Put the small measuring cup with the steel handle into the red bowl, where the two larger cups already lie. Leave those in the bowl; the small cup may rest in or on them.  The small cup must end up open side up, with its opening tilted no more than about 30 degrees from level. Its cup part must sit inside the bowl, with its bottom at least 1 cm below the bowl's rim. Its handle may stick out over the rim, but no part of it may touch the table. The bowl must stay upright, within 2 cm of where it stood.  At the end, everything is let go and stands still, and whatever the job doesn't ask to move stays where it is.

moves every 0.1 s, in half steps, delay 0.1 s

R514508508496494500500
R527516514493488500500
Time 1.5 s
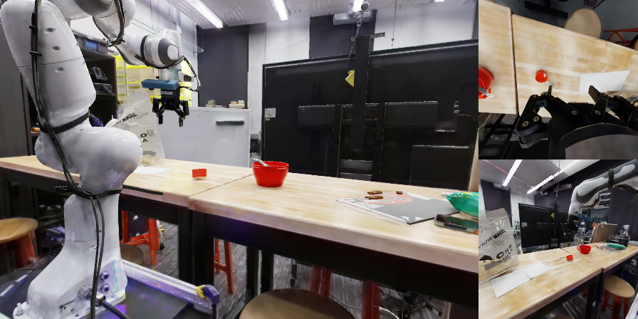C508 R431506518496599515405491530089e410436391

R544526524486478501500
R557534530478470501500
R564542534472462500500
R566546538469458497500
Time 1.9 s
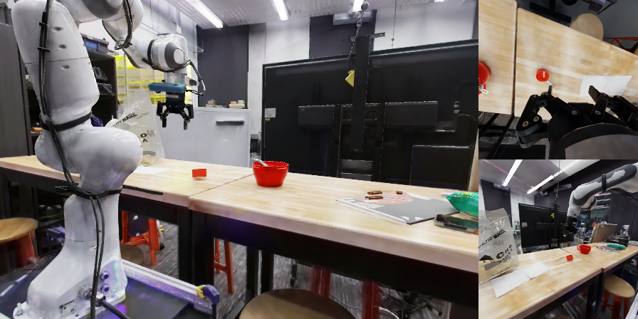C508 R437511521493599508402492519089e413436399

R563548538468456495500
R560548536468456495500
R556550534469456493500
R556550531469456493500
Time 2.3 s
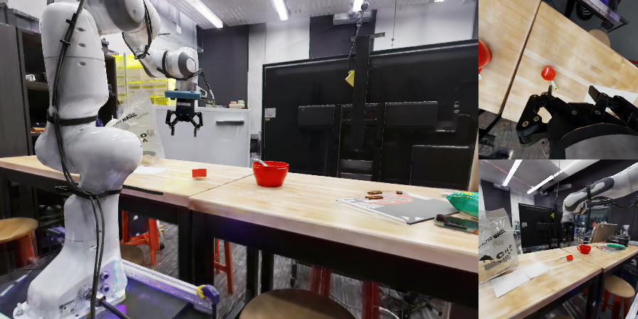C508 R444519526496600493400496499089e419437415

R555554529468456490500
R553554525471458490500
R540542519477466491500
R529536513483476494500
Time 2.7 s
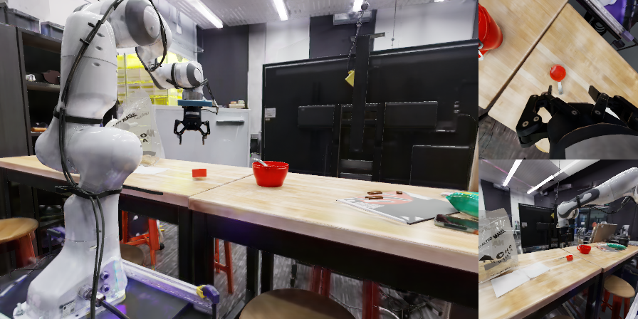C508 R452529530503598480402499479089e423440427

R522526506487482494500
R520522502490486497500
R517518499491488495500
R515516498493490496500
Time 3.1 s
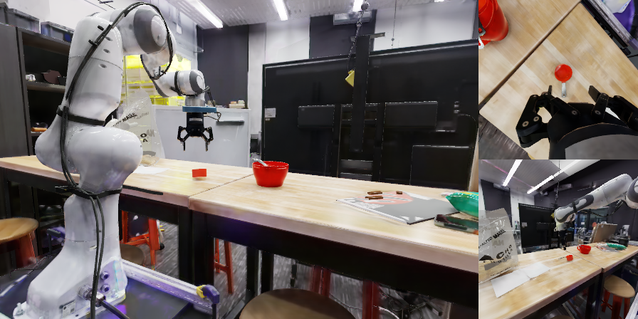C508 R454534531505597476404499473089e424443432

R514514499493490496500
R514514499495492497500
R515514502496492495500
R515514502496492495500
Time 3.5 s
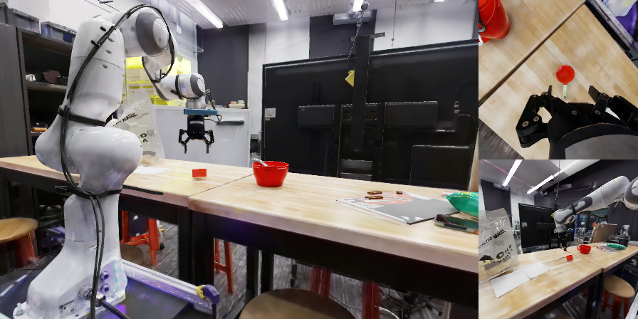C508 R455536530507596474404499471089e425443434

R514510504498492496500
R511504505499494497500
R509500505499494497500
R509498505
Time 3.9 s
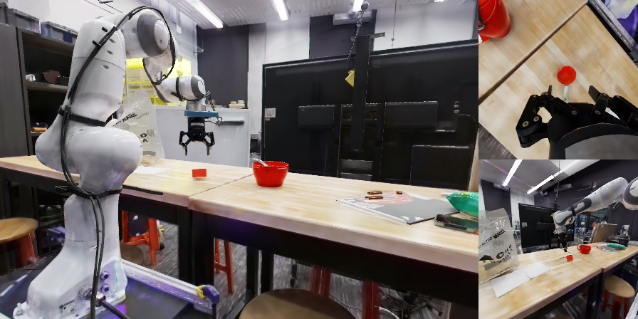C508 R456538530507596473405498469089e425444435

R509498505
R510500503
R507500504
R505500503
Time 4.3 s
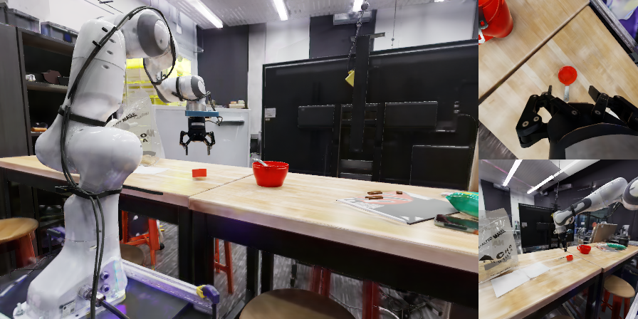C508 R457538530508596473405499468089e425444435

hold
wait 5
R502516485
R503530472
R506546464
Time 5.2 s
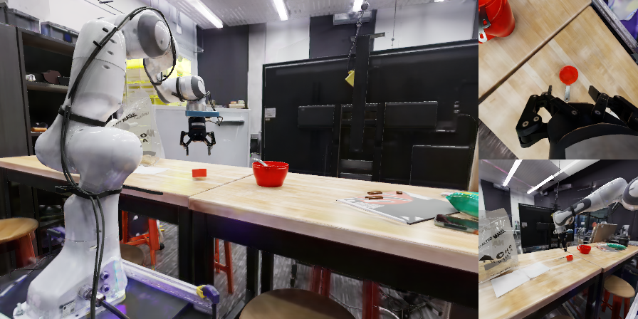C508 R457539530509596473406500467089e425444435

R504554458
R504542463
R502534466
R503526469
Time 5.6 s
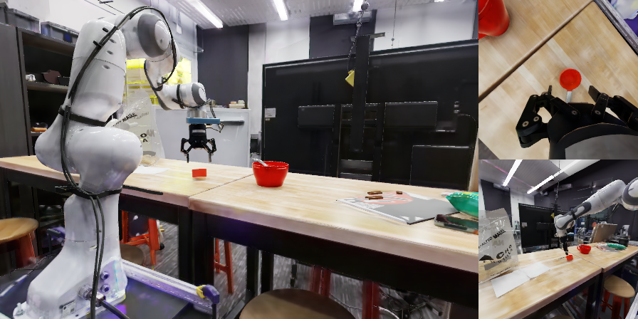C508 R458546527509596472406499467089e425444435

R501524471
R500520472
R501516475
R501514475
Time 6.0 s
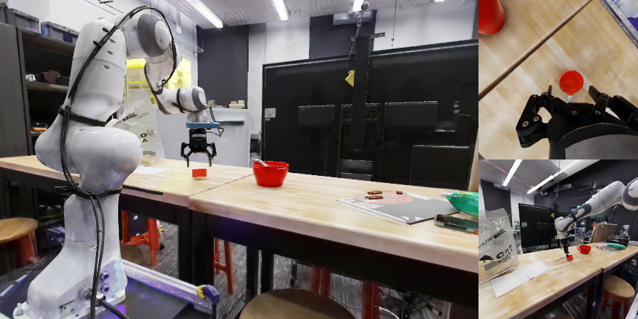C508 R459550526509596472406499467089e426444435

R501514475
R502512478
R502508478
R501506479
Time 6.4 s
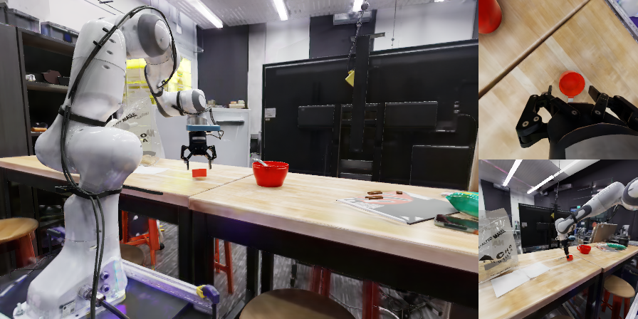C508 R459552525509596472406499467089e426444435

R500502481503500499460
R501500482503500499460
R501498482503500499460
R499498483503500499460
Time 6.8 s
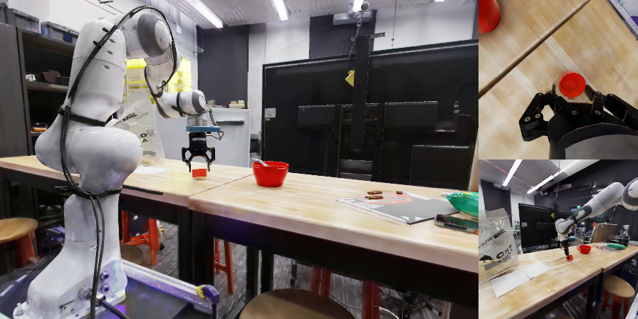C508 R459553525509596472406500467063e426444435

R499498483503500499460
R500498484503500499460
R501498487502500501460
R500498493502500501460
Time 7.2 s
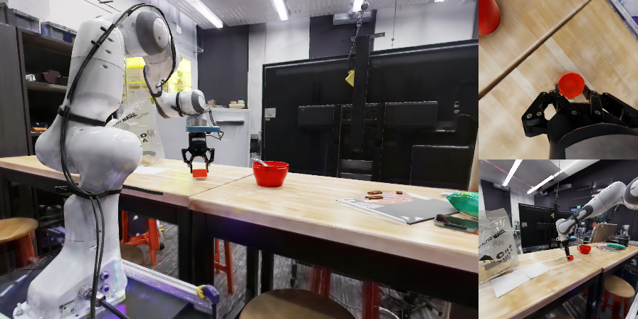C508 R459553523510596473406500467061e425443433

hold
R496498502
R495500504
R498500503
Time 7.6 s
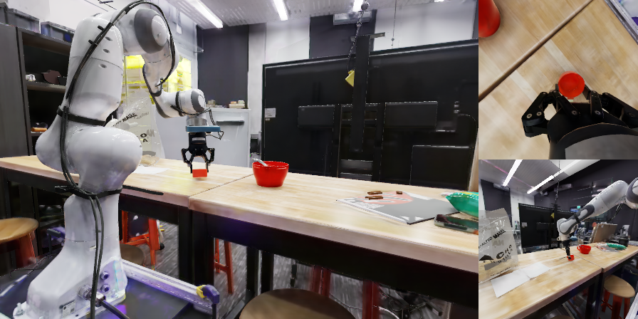C508 R459553522510596474406500466061e425443432

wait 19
R500488500500504500490
R502476501500508500490
R507460497500518500490
R509446489500530500490
